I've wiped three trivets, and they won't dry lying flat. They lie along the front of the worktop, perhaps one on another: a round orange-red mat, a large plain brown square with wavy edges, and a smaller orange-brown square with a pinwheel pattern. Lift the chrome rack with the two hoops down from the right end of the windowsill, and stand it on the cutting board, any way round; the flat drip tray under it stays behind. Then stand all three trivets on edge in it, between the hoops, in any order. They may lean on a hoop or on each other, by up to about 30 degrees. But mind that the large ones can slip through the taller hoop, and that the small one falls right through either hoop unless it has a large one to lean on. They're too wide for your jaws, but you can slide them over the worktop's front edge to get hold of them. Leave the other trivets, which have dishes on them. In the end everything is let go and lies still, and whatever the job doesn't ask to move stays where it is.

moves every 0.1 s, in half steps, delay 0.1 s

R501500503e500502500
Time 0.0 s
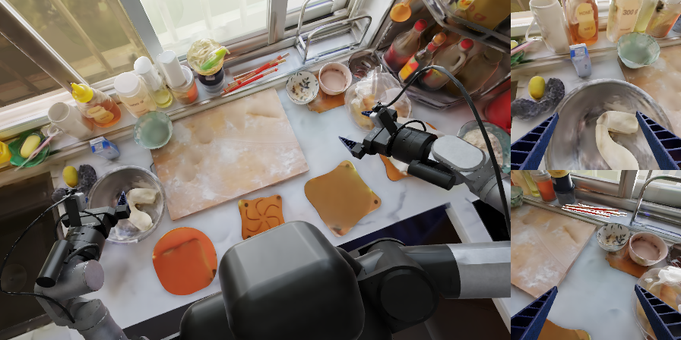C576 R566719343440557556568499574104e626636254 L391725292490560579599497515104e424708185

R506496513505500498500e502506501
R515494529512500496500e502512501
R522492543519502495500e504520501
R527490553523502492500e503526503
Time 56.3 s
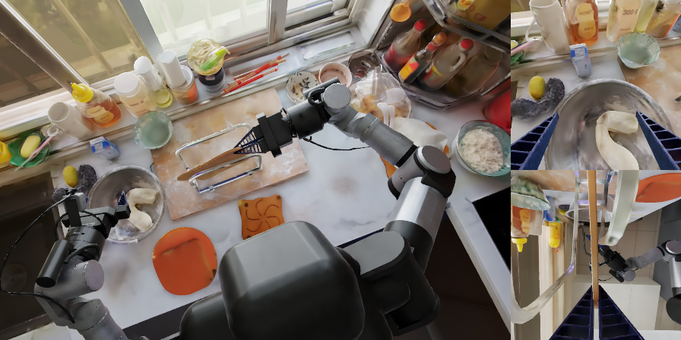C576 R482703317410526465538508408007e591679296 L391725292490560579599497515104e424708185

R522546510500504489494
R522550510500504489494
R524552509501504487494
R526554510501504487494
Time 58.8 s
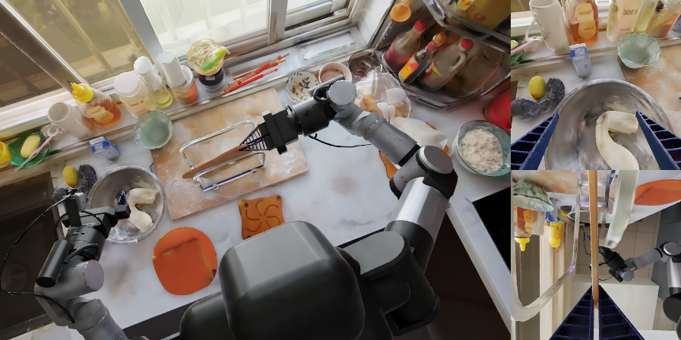C576 R486704319410525465539510408007e592679296 L391725292490560579599497515104e424708185

R512520507489500511494
R515522506493500508494
R518524509495500507494
R511518504
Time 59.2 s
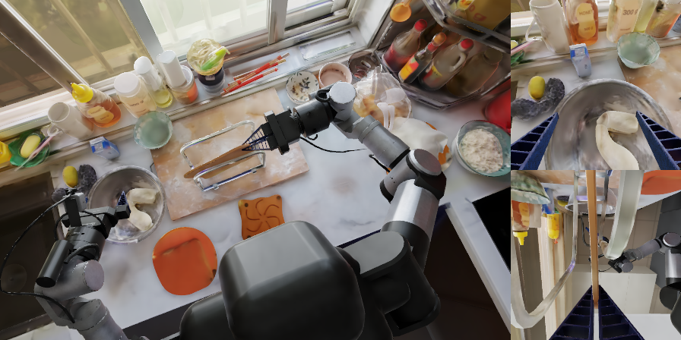C576 R488706320409515462539508408007e588684295 L391725292490560579599497515104e424708185

R509512505497500503494
R509510504496500505494
R509512505495500507494
R509510504497500507494
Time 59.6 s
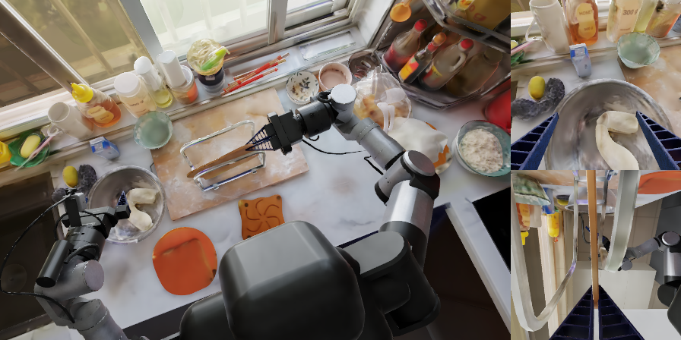C576 R490708321408511462539507408007e585686295 L391725292490560579599497515104e424708185

R507506505
R507506505499500504494
R506506502498498506494
R506506502
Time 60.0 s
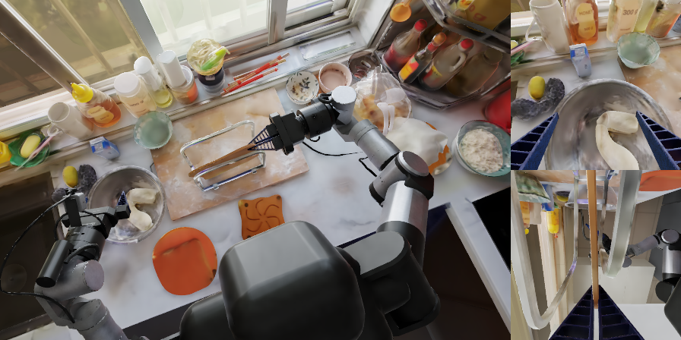C576 R491710321408507462539508408007e583688295 L391725292490560579599497515104e424708185

R506506502497500503494
R506508502
R506508502499500504494
R504506501
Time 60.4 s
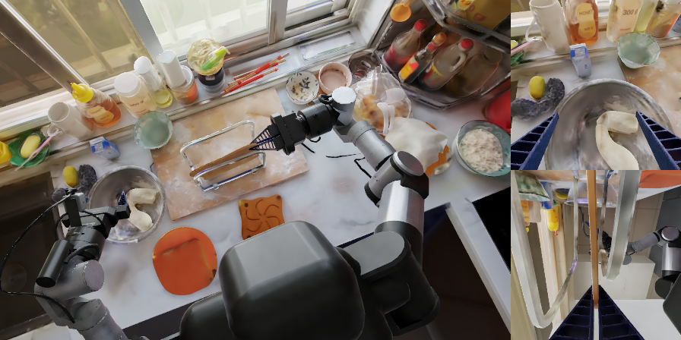C576 R492711322408503461539507408007e580689296 L391725292490560579599497515104e424708185

R504506501497500503494
R504504501
R502506501
R502508501
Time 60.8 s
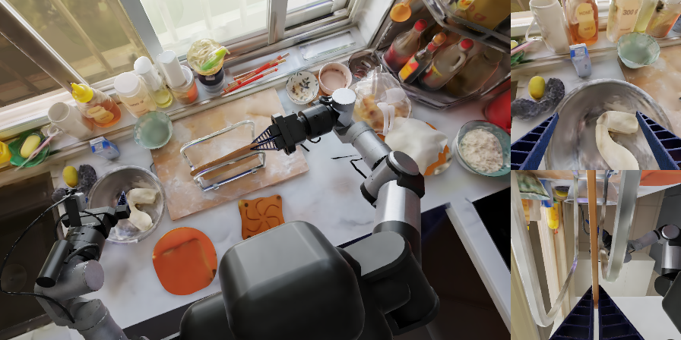C576 R493712322408501461539507408007e578689296 L391725292490560579599497515104e424708185

R502508501499498502494
R502510501
R502512501499500502494
R503510499
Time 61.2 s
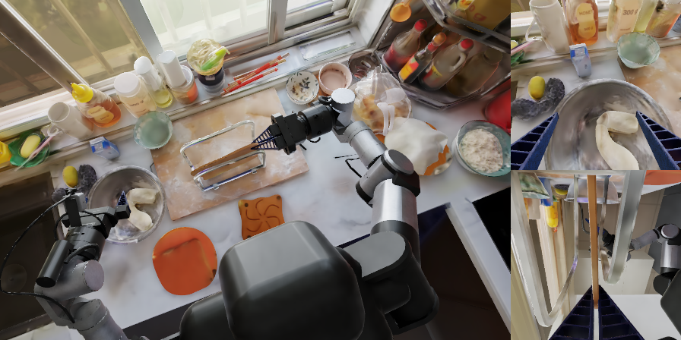C576 R493712323408499461539507408007e575689297 L391725292490560579599497515104e424708185

R501508498
R501506498
R501506498
R501506498
R501506498
R501506498
R501506498
R501506498
R501504498
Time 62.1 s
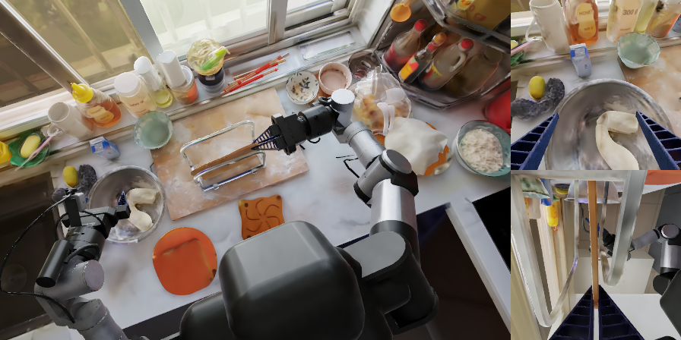C576 R493713323408498461539508408007e574690297 L391725292490560579599497515104e424708185

hold
hold
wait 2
R500500500500500500514
R500500500500500500505
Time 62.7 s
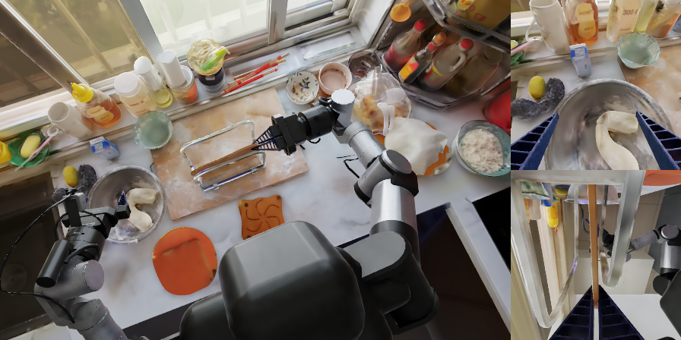C576 R493713323408499461539507408008e574690297 L391725292490560579599497515104e424708185

hold
R499494502
R499496502
hold
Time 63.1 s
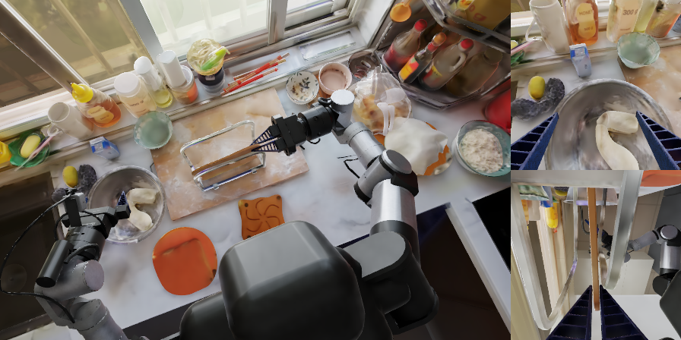C576 R493714322408499461539507408012e575690297 L391725292490560579599497515104e424708185

hold
R507488503503500493500
R515480506505500487500
R519478505508500486500
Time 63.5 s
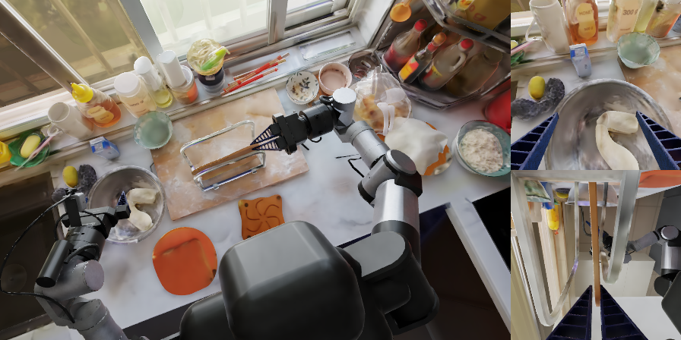C576 R494712323408503461539506408012e578688296 L391725292490560579599497515104e424708185

R510488502506500490500
R512488502507500488500
R516486504507500481500
R519480505510500480500
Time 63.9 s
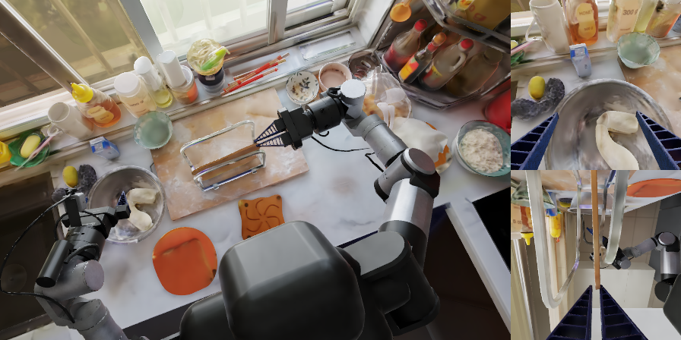C576 R497709325408514462539507408012e586683296 L391725292490560579599497515104e424708185

R512486502508500486500
R513486501510504485500
R516484502514506480500
R517482500513506482500
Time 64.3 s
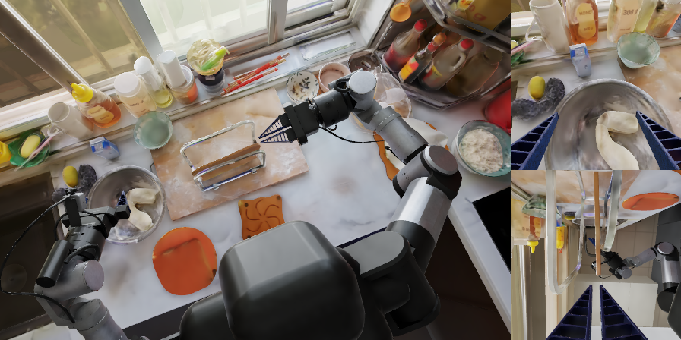C576 R500705326410528466537508408012e595676295 L391725292490560579599497515104e424708185

R509488493519514490540
R506496490525520497540
R506500485516510498540
R505498487514510497530
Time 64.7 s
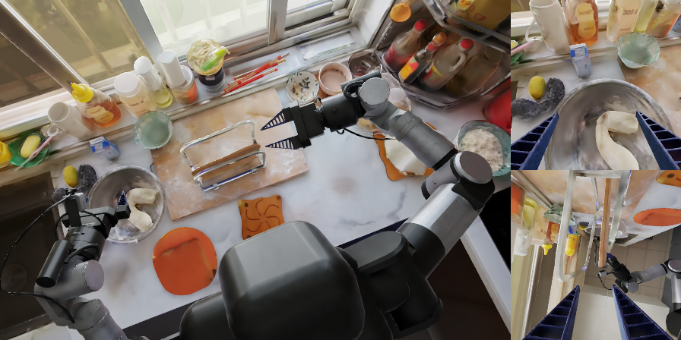C576 R502703326410538481528519406051e606668290 L391725292490560579599497515104e424708185

R505496493518516498517
R505498487516514498505
R504498489516514498500
R504496491516514498500
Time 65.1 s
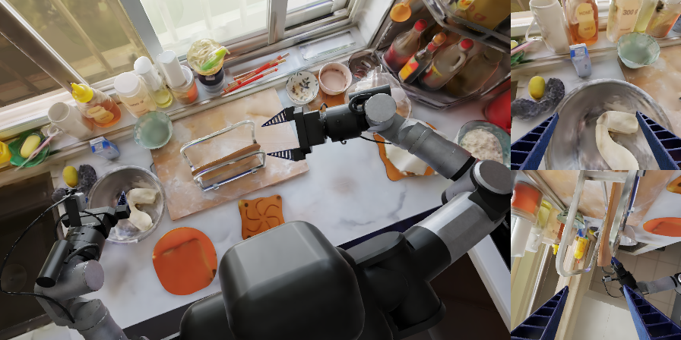C576 R503702325409541495518530406074e613663283 L391725292490560579599497515104e424708185

R504498489513512499500
R504500491513508499500e518490475
R504500491511510498500
R503496493511512498500
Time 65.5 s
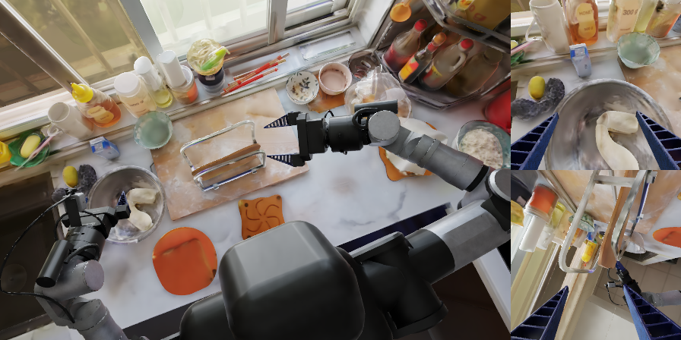C576 R504701324409542508510540409074e618659278 L391725292490560579599497515104e424708185

R504498491513510499500
R503498493513510499500
R503500493509508499500
R503498493509506499500
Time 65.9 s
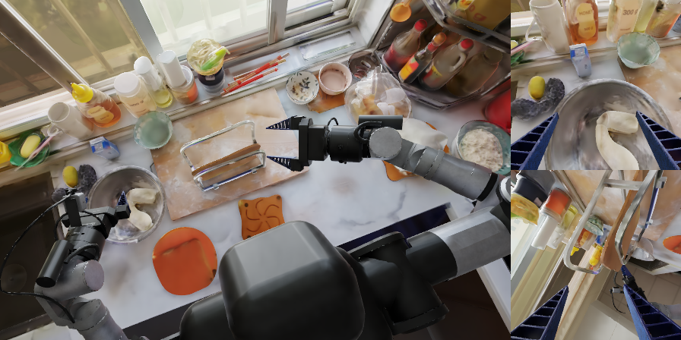C576 R505701323411541519503548412074e621655274 L391725292490560579599497515104e424708185

R502498494511510498500
R503498493511512498500
R502498490511510498500
R503500493509506499500
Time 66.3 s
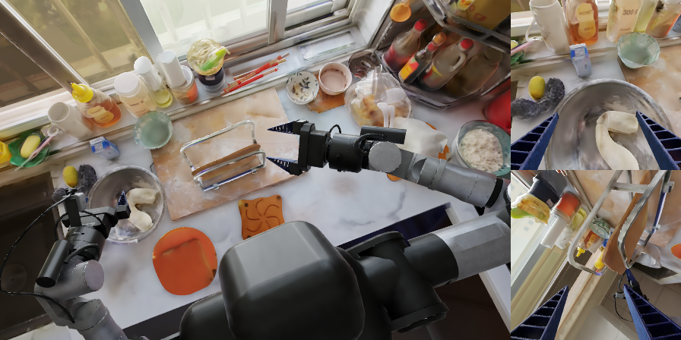C576 R505700322413540530497555417074e623652271 L391725292490560579599497515104e424708185

R500500494
hold
hold
hold
